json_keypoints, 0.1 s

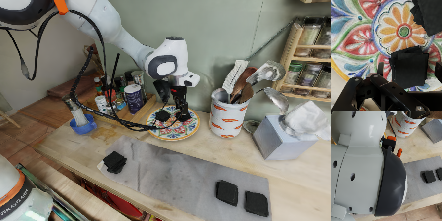R 604 -256 49, 4 -2 -100, 70 71 1, 77. Camera 34 -536 524, 68 44 -58, 49 -87 -7
{"arm": {"points": [598.7, -253.4, 168.5, 569.6, -290.0, 47.9, 637.6, -221.6, 49.3]}}

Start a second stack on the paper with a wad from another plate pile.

{"arm": {"points": [608.8, -256.5, 160.2, 580.9, -295.3, 40.2, 649.0, -228.0, 40.8]}}
